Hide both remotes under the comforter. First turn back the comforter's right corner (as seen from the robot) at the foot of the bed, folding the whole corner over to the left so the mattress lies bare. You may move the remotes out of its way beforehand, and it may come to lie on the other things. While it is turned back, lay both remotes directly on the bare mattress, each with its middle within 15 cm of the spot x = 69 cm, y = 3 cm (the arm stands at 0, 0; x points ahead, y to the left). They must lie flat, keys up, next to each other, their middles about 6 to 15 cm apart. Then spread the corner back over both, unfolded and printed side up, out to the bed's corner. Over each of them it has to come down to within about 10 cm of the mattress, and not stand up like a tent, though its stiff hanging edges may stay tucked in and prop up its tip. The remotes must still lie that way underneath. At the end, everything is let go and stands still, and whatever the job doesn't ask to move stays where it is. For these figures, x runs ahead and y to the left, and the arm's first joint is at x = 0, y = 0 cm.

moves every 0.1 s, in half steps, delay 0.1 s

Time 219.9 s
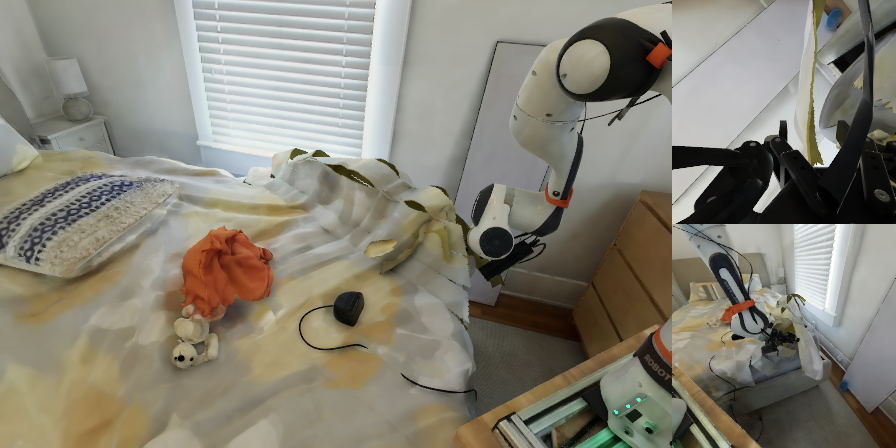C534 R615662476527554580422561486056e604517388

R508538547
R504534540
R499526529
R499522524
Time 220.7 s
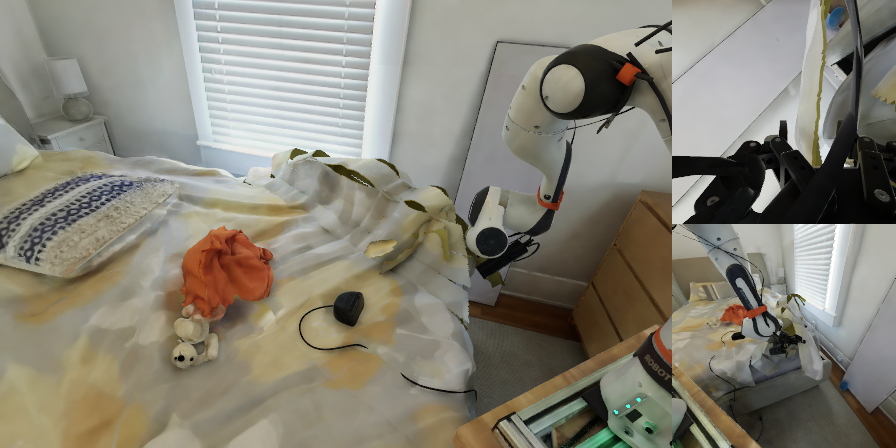C534 R618668485527554580422561486056e605524394

R501518521
R500516514501500502460
R497512511501500502460
R495510508501500502460
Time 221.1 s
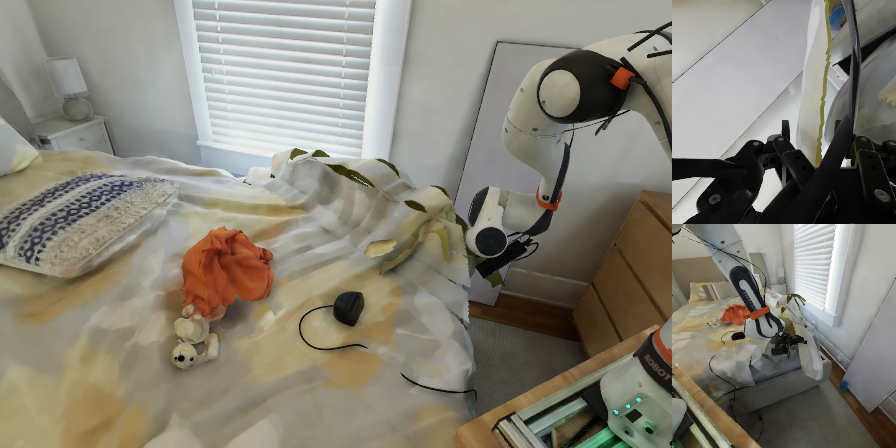C534 R619669487528554580422561486046e605526395

R494508506500498500460
R493506504500498500469
R493506504500498500478
R493504504501500502481
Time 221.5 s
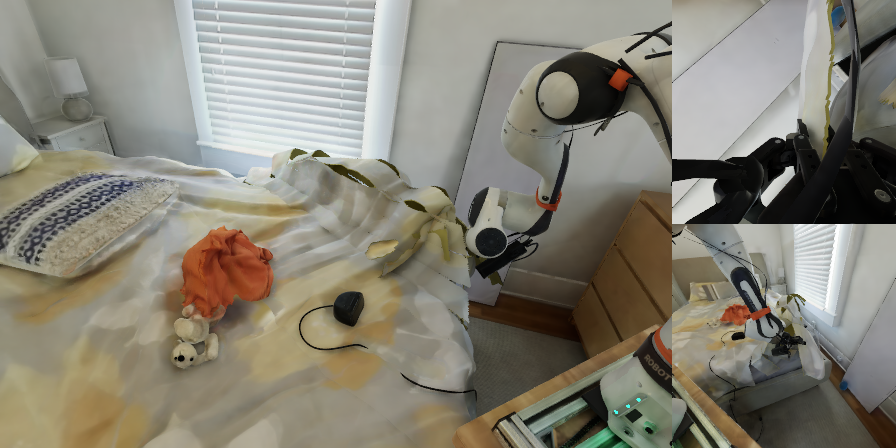C534 R619670487527554580422561486019e605527395

R495502503501500502481
R495502503500500500481
hold
hold
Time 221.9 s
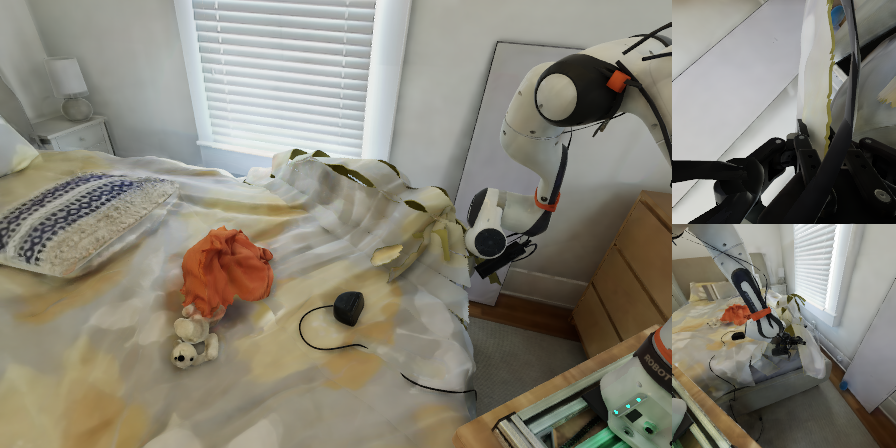C534 R618671488527554580422561486019e605528395

hold
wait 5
R510496508502500496490
R518494514505500492490
R523494518506500491490
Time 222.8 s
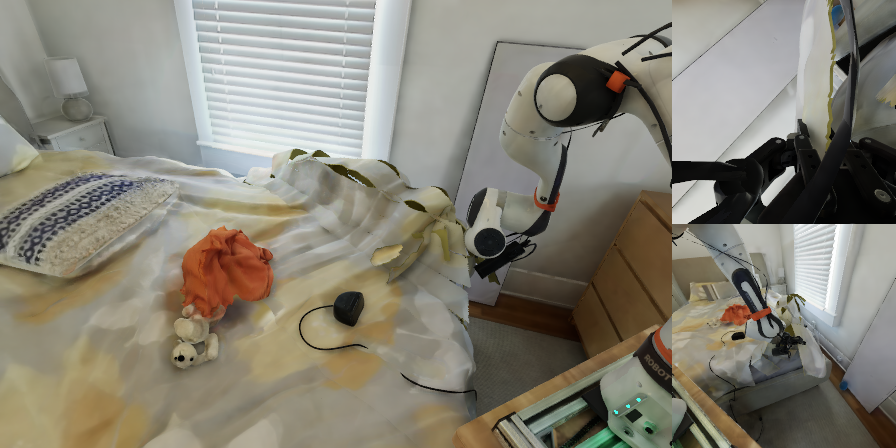C534 R618671488527554580422561486018e605528396

R522494517506500491490
R524494516506500491490
R524492516508500490490
R525492517507500489490
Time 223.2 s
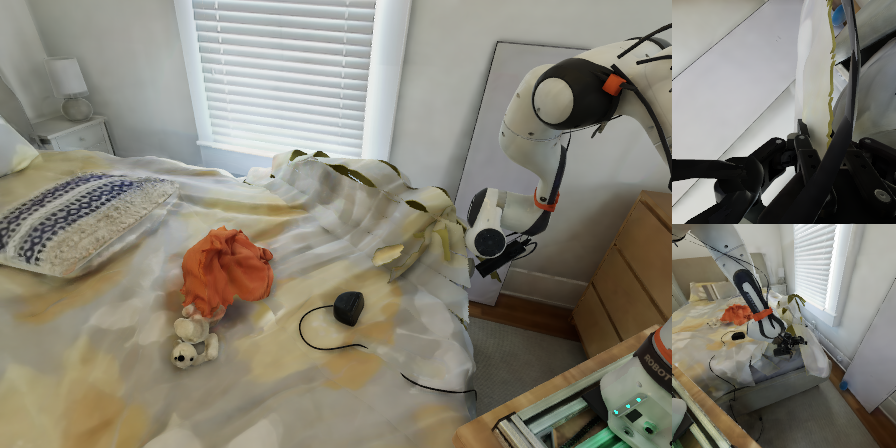C534 R620670490528552581423562486018e605529396

R528492518507500489490
R528490518507500489490
R524490516508500490490
R521492511507500493490
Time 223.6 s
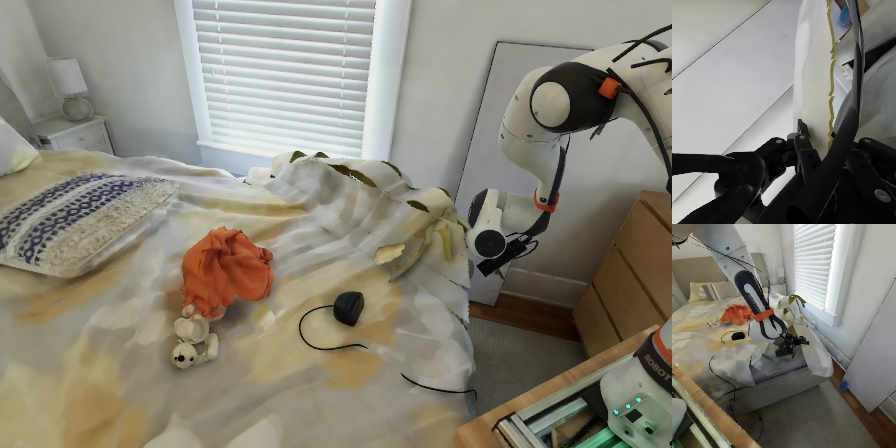C534 R622670492529550582425565487018e604530397

R517492508506500494490
R515492505504500495490
R515492505504500495490
R512492504
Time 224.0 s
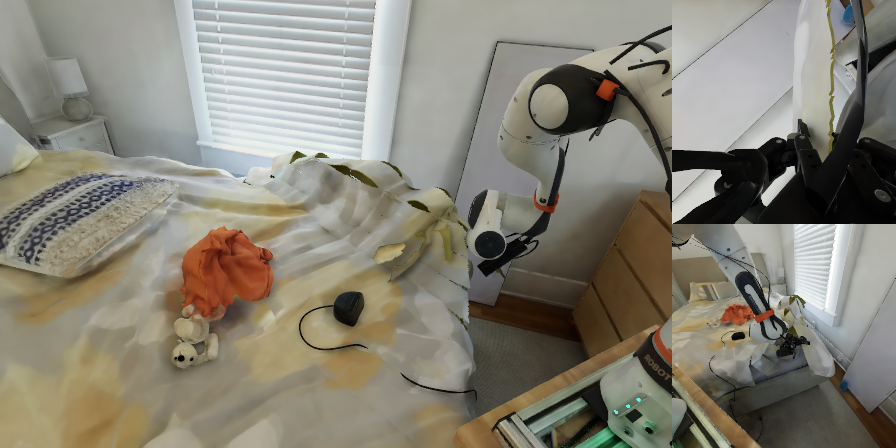C534 R622670493529549582426566487018e604531397

R511492503
R510494501
R506496499
R505496497
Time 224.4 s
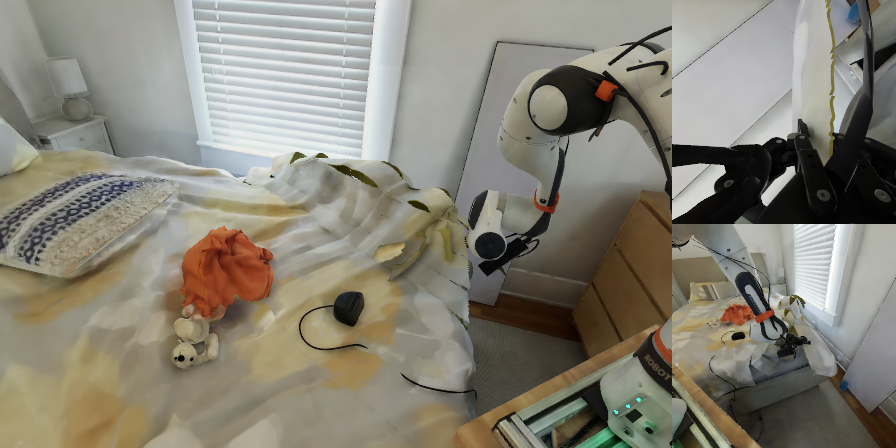C534 R623669493530547583427567488018e604531397

R505498497
R504498495
R504500495
R504500495
R503500493
R503500493
R501500494
R501500494
R501500494
R512500504502502499490
R519502512504502495490
R525502517506502494490
R524504516504502495490
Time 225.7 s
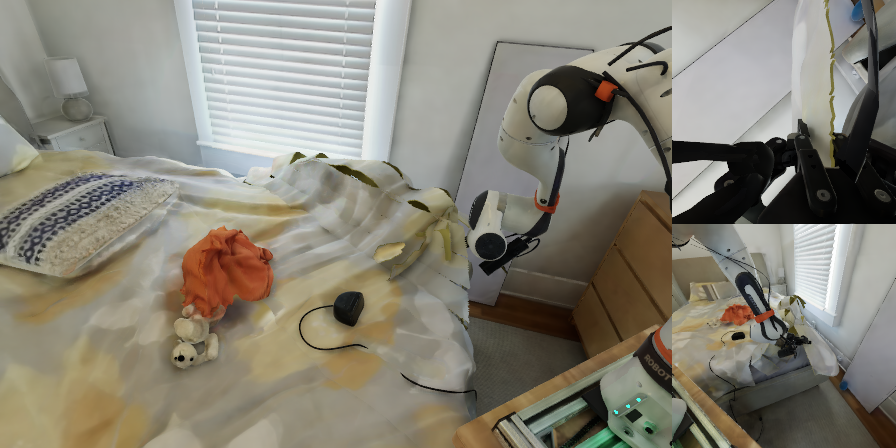C534 R624669494531546584428568489018e604531397

R525508517504502495490
R523510518504502495490
R525510522504502495490
R527512524504502495490
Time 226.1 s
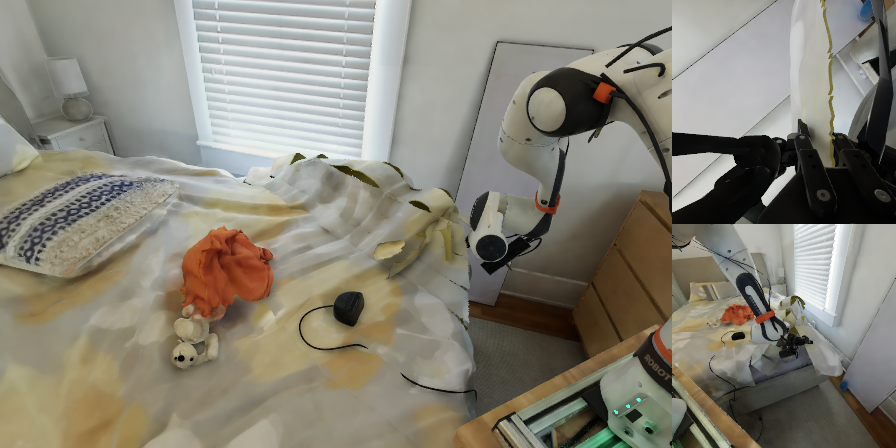C534 R626668495532543584430570490018e604532397

R527512524504502495490
R524512523505502497490
R519512519
R516512514
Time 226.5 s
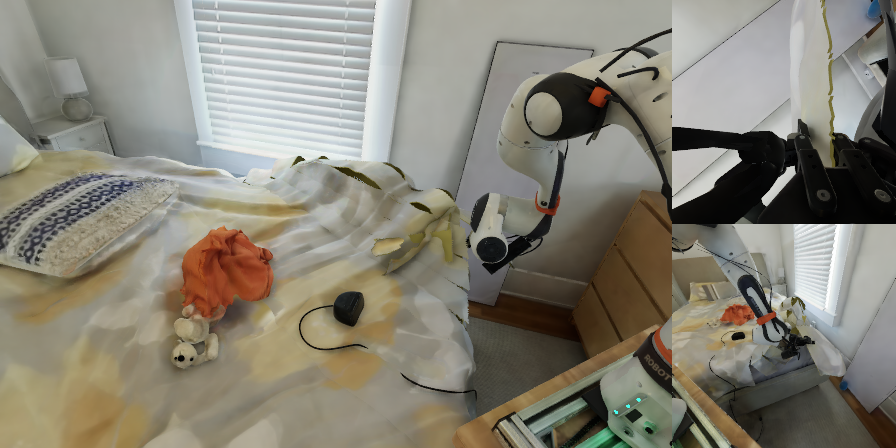C534 R628668497533541585431572492018e604533398

R512512511
R512512511
R511510510
R507508507
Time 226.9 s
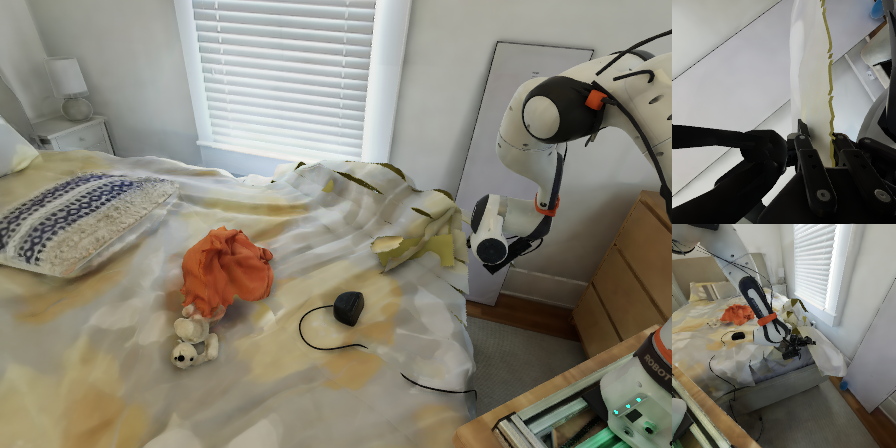C534 R629669498533540586432573492018e604535398

R503504505
hold
hold
hold
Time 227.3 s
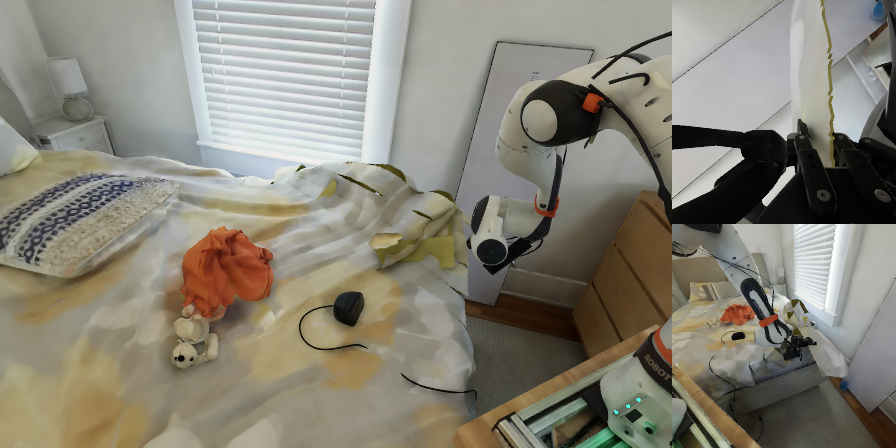C534 R630670499533540586432573493018e604536399

hold
R496500498
R496500498
R496500498
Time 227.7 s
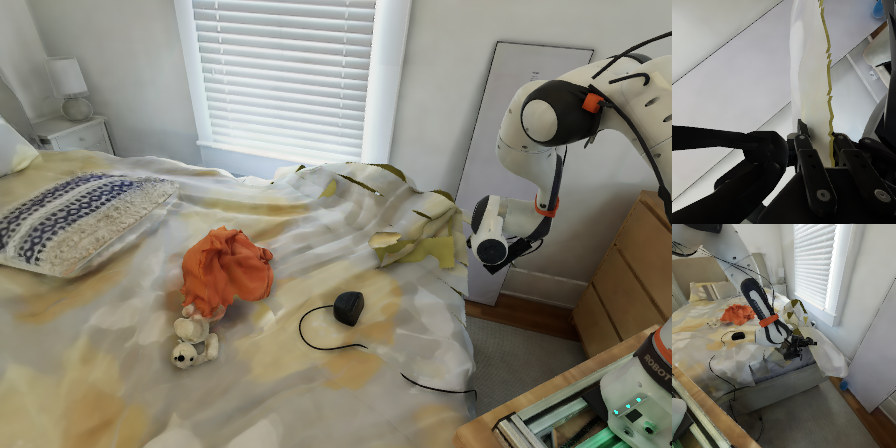C534 R630670499534539586431572493018e604536399

R496500498
R496500498
R496500498
R506504506501498497490
R513506513501498494490
R519508519503498493490
R519508519503498493490
R520510521505498492490
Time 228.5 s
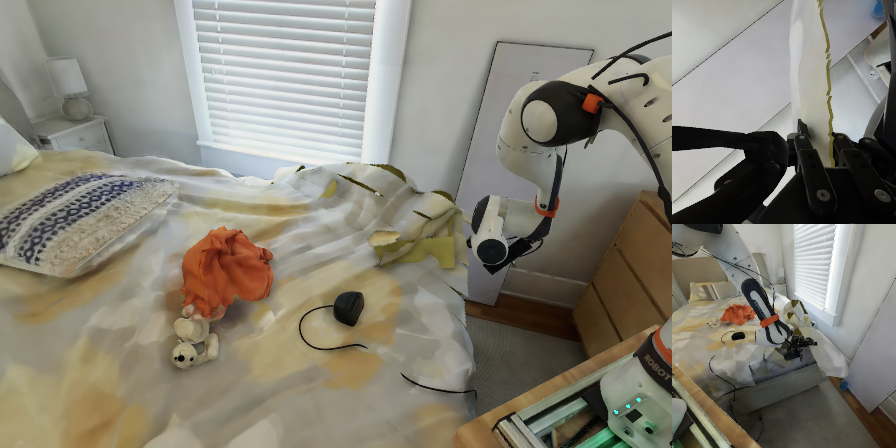C534 R631670500534539586431572494018e604537399

R520510521506498491490
R520510521506498491490
R521510522505498490490
R521510522505498490490
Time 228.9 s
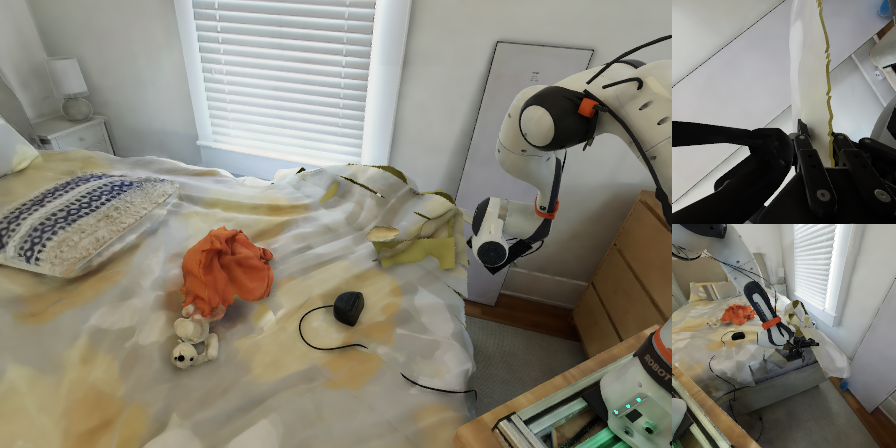C534 R633671501534537586432573495018e605539401

R519506519504498491490
R515504517502498492490
R510502513503498493490
R509500511503496493490
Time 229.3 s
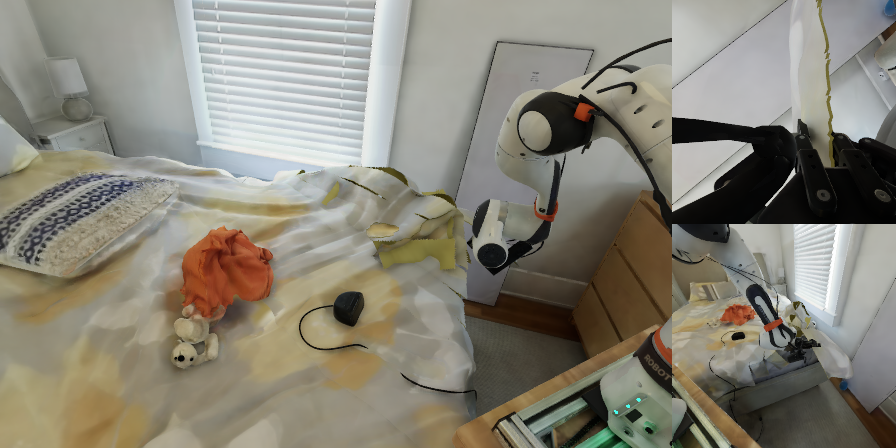C534 R635672503535536586433574496018e605541401

R508500509503496493490
R507500507503496493490
R504502507501496494490
R502502503
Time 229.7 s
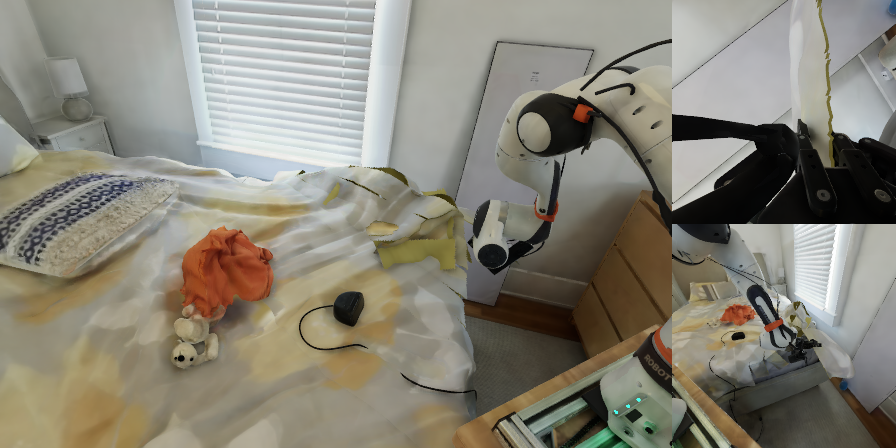C534 R636672504535535587434575497018e605541402

hold
hold
R496498500
R494498499
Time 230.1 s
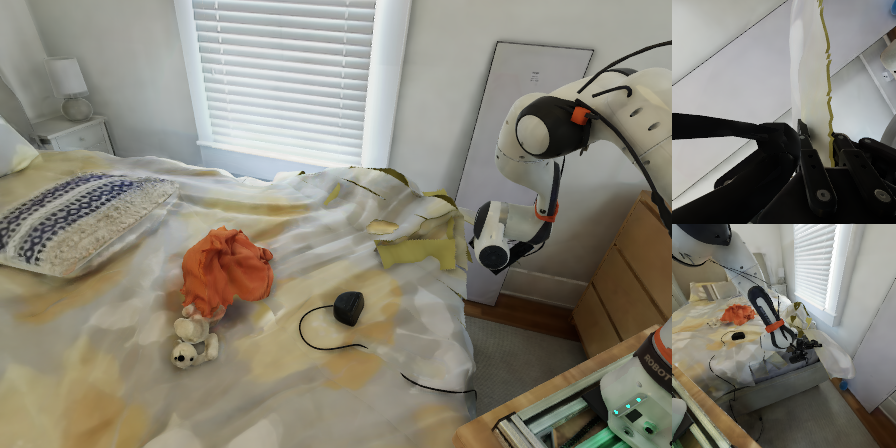C534 R636672504535534587435576496018e605542402

R494498499
R494498499
R494498499
R494498499
R501506506
R505514511503500501490
R510520515
R510520515
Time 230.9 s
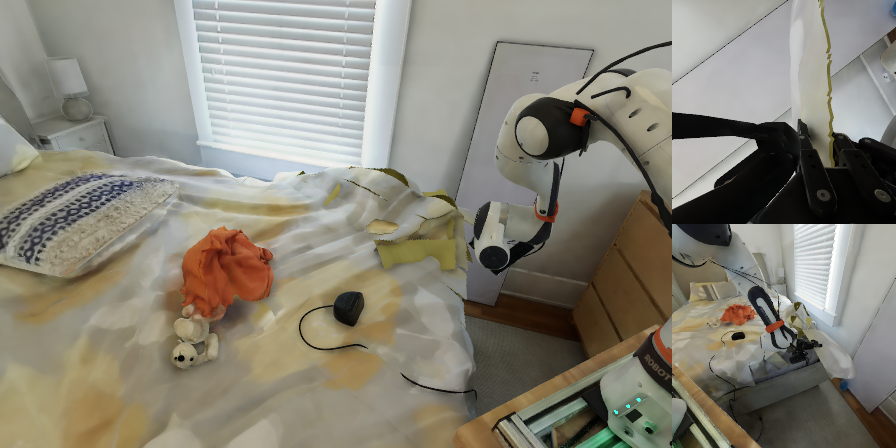C534 R637673504535534588435576496018e605543402

R511520517
R512518519505502504490
R513518520505502504490
R514518522506502506490
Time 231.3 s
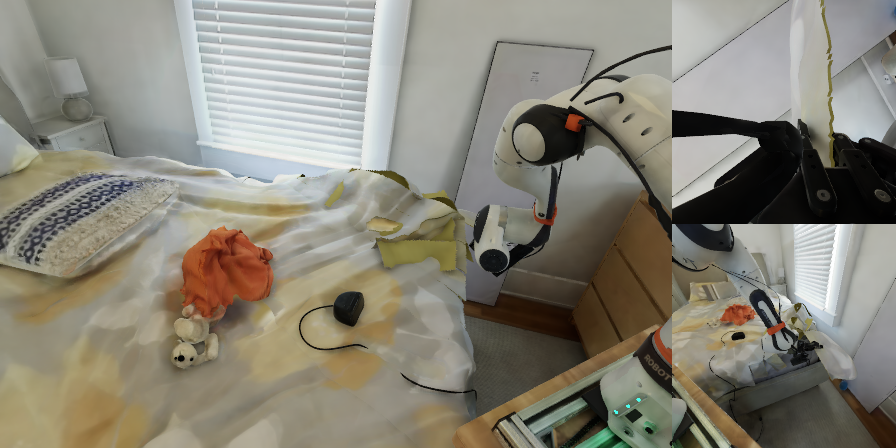C534 R638675505535533588437577496018e605546403

R514520522504502507490
R513516520504502507490
R509512518504502507490
R507508515504502507490
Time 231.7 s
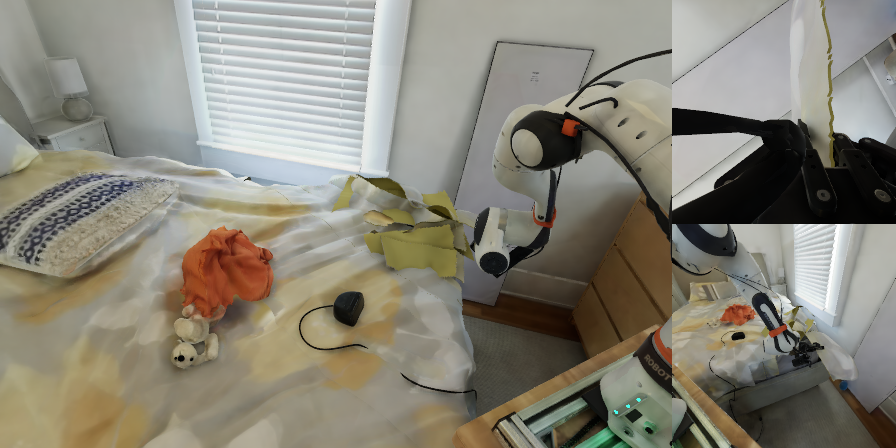C534 R639677507535532588437577497018e605548404

R505508511504502507490
R504506510503502508490
R504506510501502506490
R503506508501502506490
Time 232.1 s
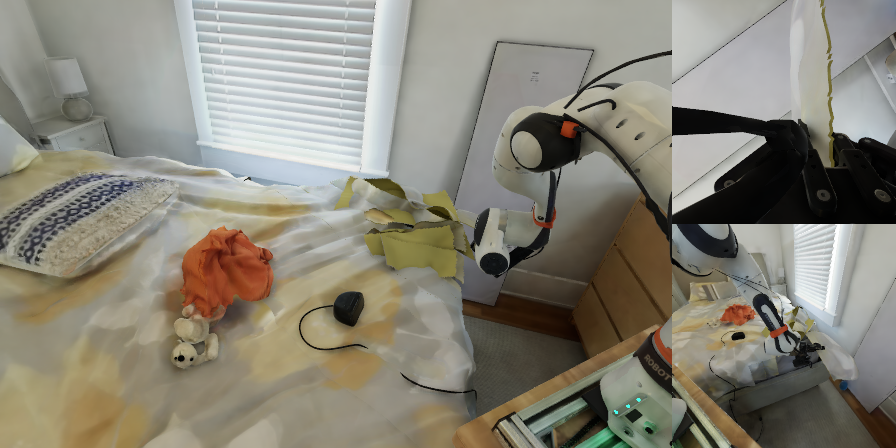C534 R639677507534531589436577498018e606549404

R501504506
R499506503
R497504499
R496502498
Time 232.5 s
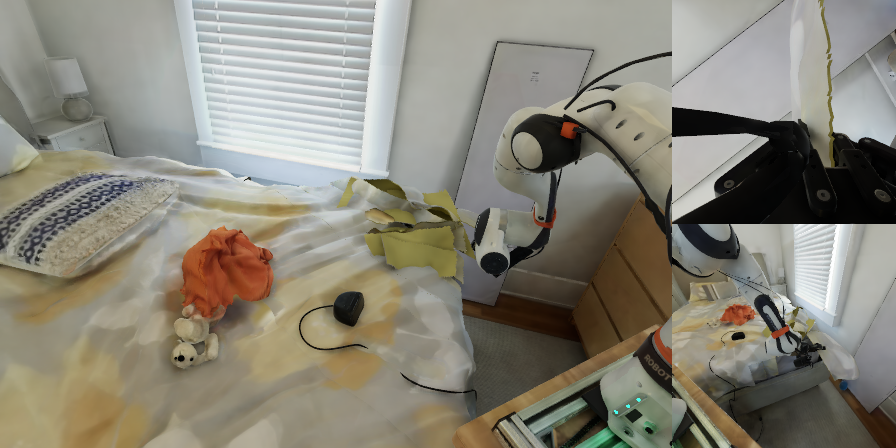C534 R640677509534531589435576499018e607550404

hold
hold
hold
hold
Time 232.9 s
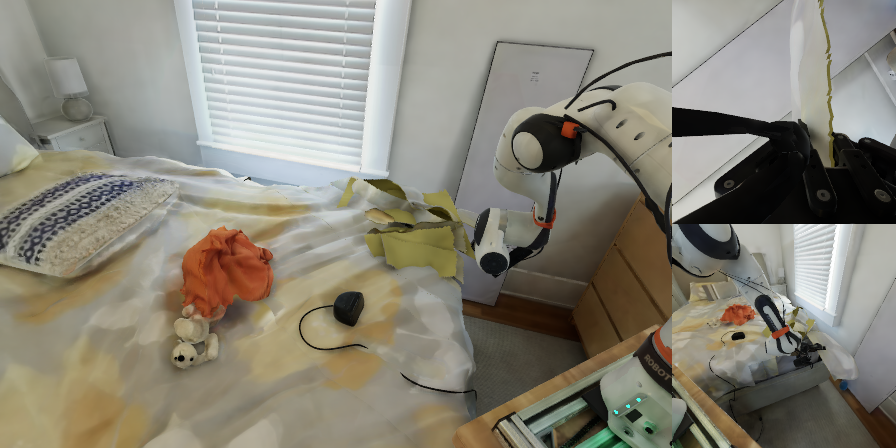C534 R640678509534531589434575499018e607550405

hold
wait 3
R504510502500502500490
R507520507499502503490
R511526510
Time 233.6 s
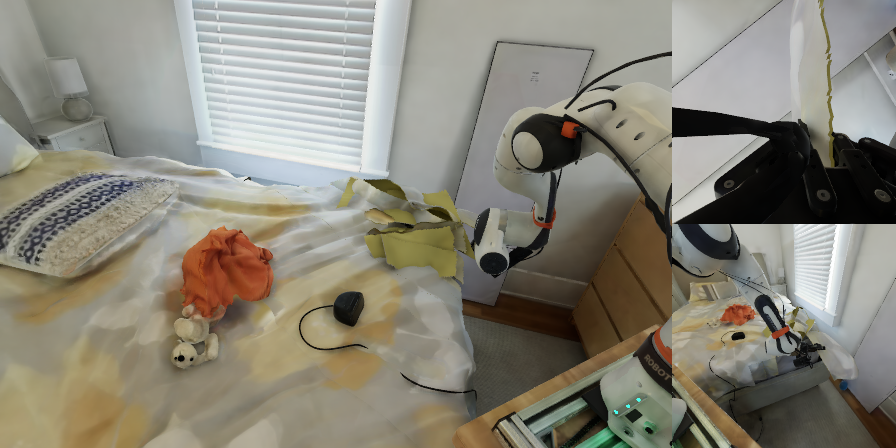C534 R639678509534531589434575499018e607550405

R511526510
R512526511502502503490
R510526513
R511526514503500505490
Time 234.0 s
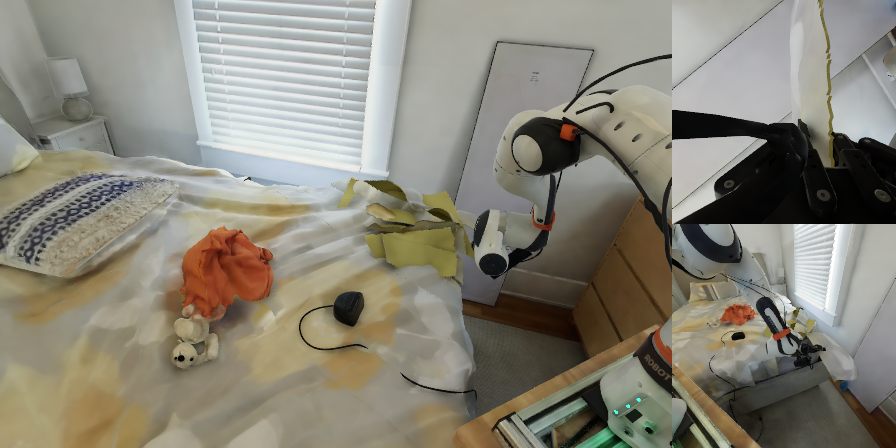C534 R640680509534532588433574499018e608552405

R511526514503500505490
R512526516503500505490
R511522514503500505490
R512518511
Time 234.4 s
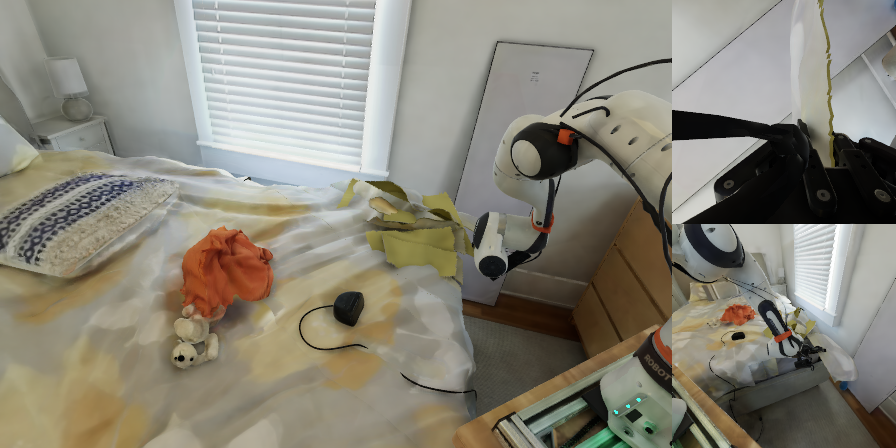C534 R641683510534532588432574500018e609555406

R510514508
R509510506
R509508506
R508508505
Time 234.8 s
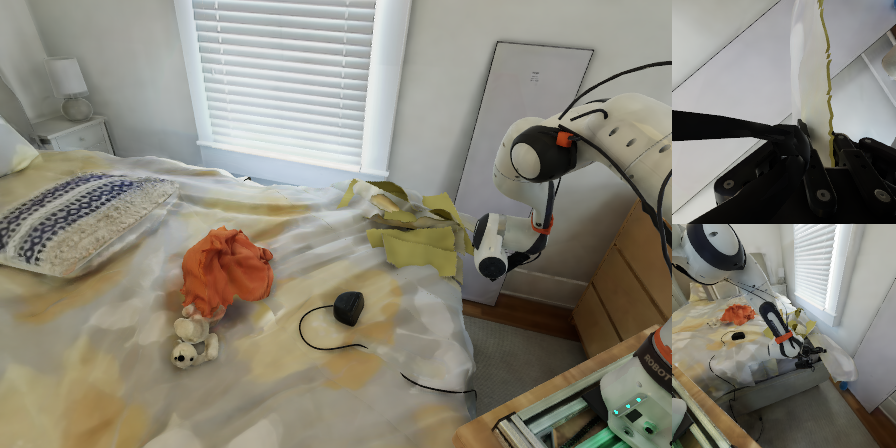C534 R641684511534532589432573500018e609556406

R508508505
R507506503
R504504500
R503502498
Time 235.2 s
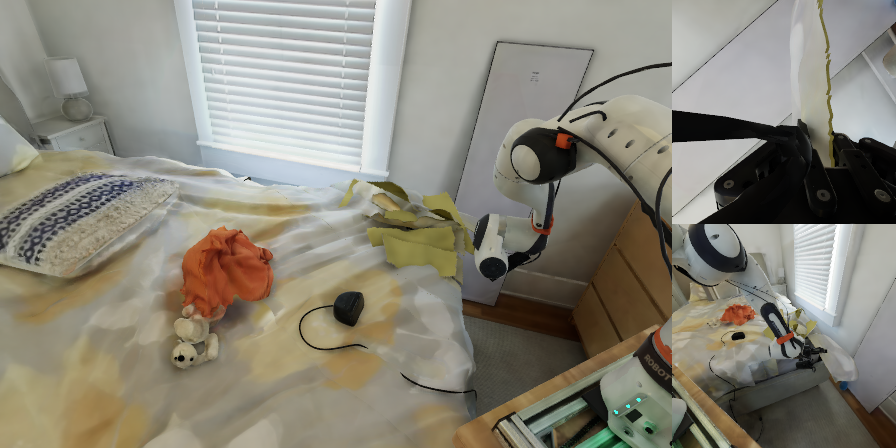C534 R641685512533531589431572500018e610557407

R502502496
R502500496
R502500496
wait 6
R500512500499502506490
R499524503501502509490
R499532503501502513490
